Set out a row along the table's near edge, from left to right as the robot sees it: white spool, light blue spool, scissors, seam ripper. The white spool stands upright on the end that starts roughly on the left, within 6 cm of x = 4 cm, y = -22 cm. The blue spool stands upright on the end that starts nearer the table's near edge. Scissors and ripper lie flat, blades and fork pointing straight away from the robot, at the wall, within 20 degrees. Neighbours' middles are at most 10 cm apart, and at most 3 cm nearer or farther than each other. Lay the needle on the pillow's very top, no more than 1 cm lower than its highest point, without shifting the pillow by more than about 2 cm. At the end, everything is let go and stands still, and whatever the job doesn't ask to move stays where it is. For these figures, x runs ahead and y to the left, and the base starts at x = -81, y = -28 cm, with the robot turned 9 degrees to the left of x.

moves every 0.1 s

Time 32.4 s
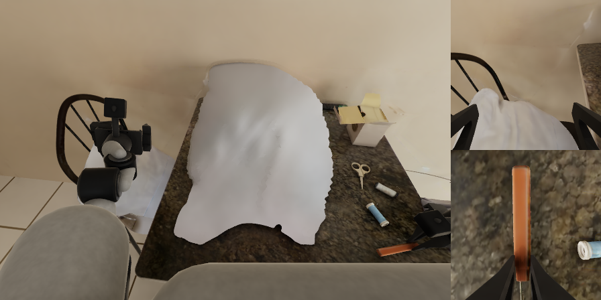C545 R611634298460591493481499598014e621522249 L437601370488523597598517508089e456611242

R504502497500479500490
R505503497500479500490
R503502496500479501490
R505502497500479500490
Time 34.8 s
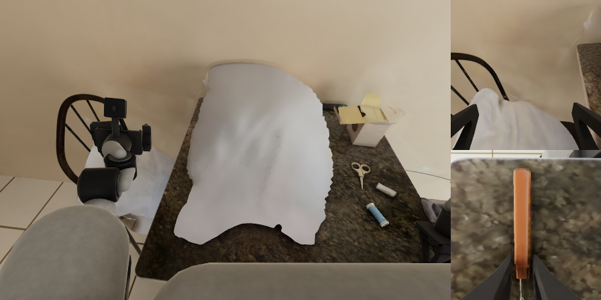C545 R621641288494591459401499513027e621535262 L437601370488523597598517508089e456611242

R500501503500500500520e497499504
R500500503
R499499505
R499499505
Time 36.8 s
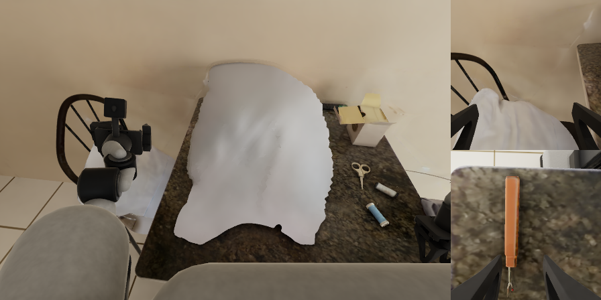C545 R616635289497592461400500509038e620529260 L437601370488523597598517508089e456611242

R467493495503493501500
R468494497503494501500
R469495496503494499500
R463496495503493500500
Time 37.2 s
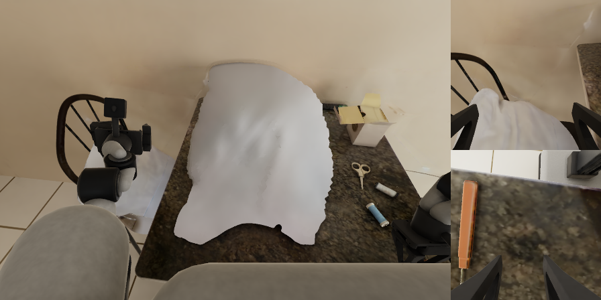C545 R602634287500593464400500498038e620525258 L437601370488523597598517508089e456611242

R475496497503495501500
R477496498503494500494
R471497496504492500494
R461496494504489501500
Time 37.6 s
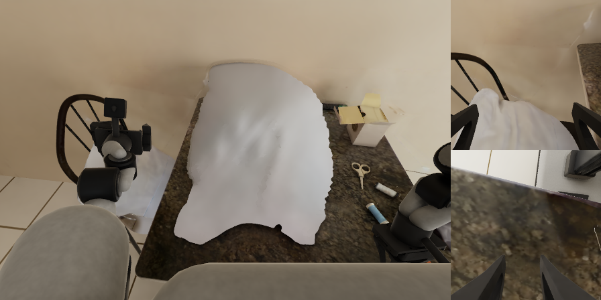C545 R591633286504595470401500488032e619524258 L437601370488523597598517508089e456611242

R475497497502493501500
R475497498503492501494
R471497496504490501494
R465497494504488502500
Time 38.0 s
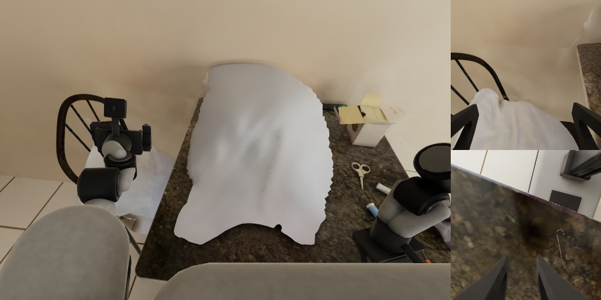C545 R579632284505597474403499476026e619525259 L437601370488523597598517508089e456611242

R480498499503493501500
R486499499503492500495
R486499499504490500494
R481499497504490502500
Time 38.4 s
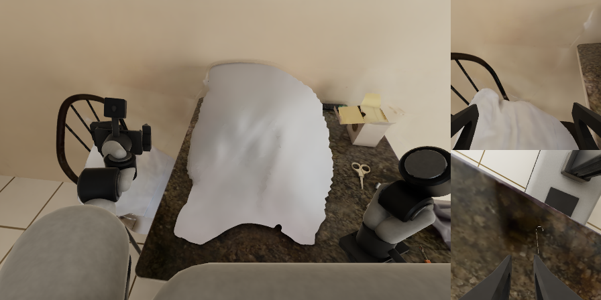C545 R573632284507598480407499464020e619526260 L437601370488523597598517508089e456611242

R486499499503493502500
R491502498502495501500
R493504497501496501500
R493505496500496501500
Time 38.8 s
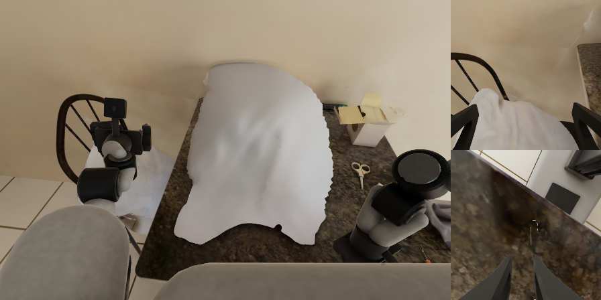C545 R571633285508598484409501458020e618527261 L437601370488523597598517508089e456611242

R493505495500497501500
R494506496
R496506496
R497504496
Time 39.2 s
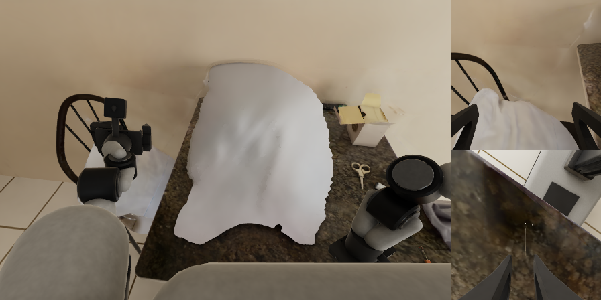C545 R569635284508599485410500456020e618528262 L437601370488523597598517508089e456611242

R498502497
R499501498
R499500498e498497502
R499500498e498497502
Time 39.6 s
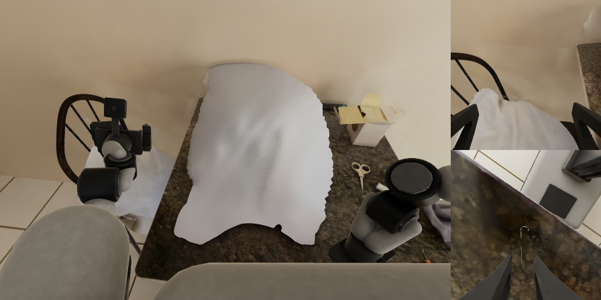C545 R569635282507598484410499456020e618528263 L437601370488523597598517508089e456611242

hold
hold
hold
hold
R500503500
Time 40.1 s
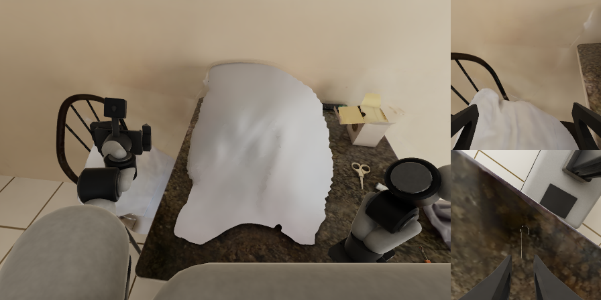C545 R569635283507598484410500456020e618528263 L437601370488523597598517508089e456611242

R501506500
R500508499
R500508498
R500509498499499501500
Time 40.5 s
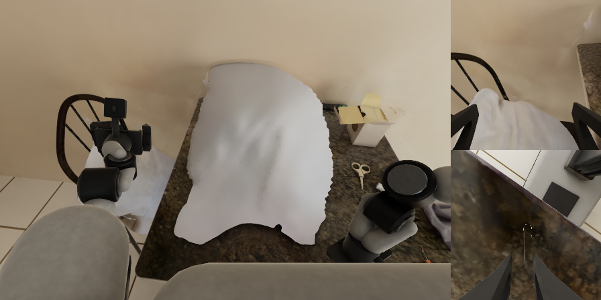C545 R569638284507599485410500456020e618529264 L437601370488523597598517508089e456611242

R500509498
R500506497
R499505497
R500507498
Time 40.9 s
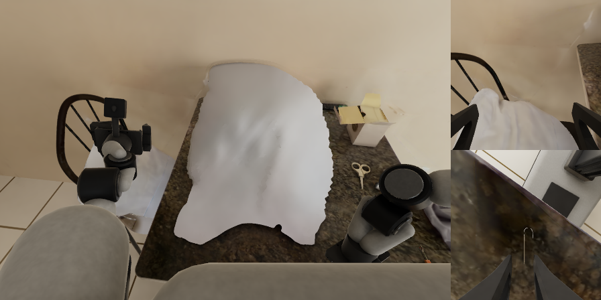C545 R569640284507599485411500455020e618531265 L437601370488523597598517508089e456611242

R500507498
R500506497
R499507497
R500507497
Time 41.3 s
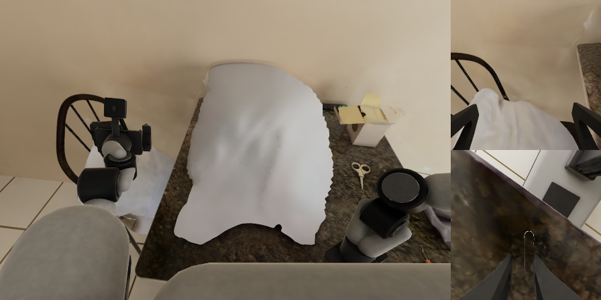C545 R569642284507599485411500455020e617532266 L437601370488523597598517508089e456611242

R500507497
R499506498
R499506498
R500500500
hold
R500500499
R501499498
R501499498
R500501498
R500502498
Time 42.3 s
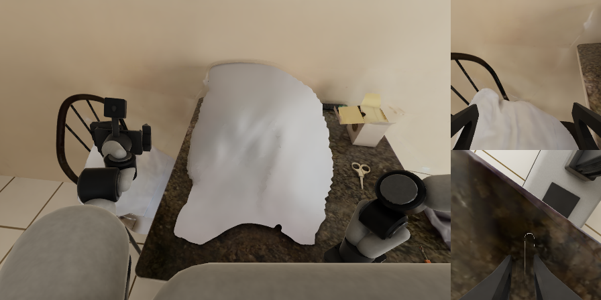C545 R569643284507599485411499455020e617533266 L437601370488523597598517508089e456611242

R500502498500500500480
R500501498500500500480
R501501499500500500494
hold
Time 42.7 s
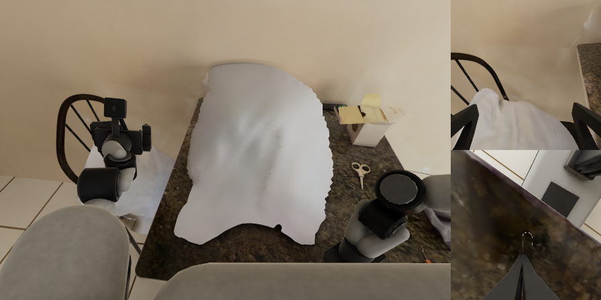C545 R569643284506599485411499455000e617532266 L437601370488523597598517508089e456611242

R502501499
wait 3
R501493499
R501486499
R501474499
R500466498
R500478499
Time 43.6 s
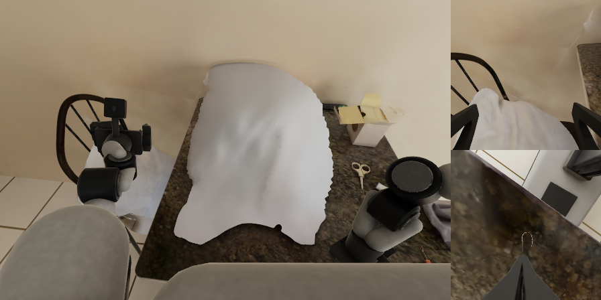C545 R569634284507599486411499455000e618528263 L437601370488523597598517508089e456611242

R501492499
R500498497
R500498497
R500498497
R500499497
R499499498
